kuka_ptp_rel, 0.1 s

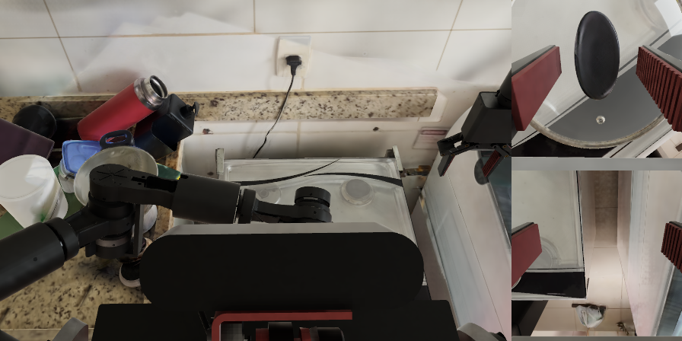R joints -69 62 126 -110 44 141 16, 456 -427 161, 3 3 -100, -2 -100 -3, 86. L joints 12 108 -13 -59 -57 74 -58, 340 -132 -11, 19 -16 -97, -68 -73 -1, 59. Camera -152 12 941, 63 1 -78, -1 -100 -2

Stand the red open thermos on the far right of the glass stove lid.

L: PTP_REL {A1 -0.83, A2 -0.70, A3 -0.91, A4 -1.99, A5 -0.36, A6 1.71, A7 -0.75}
L: GRIP(60.0)
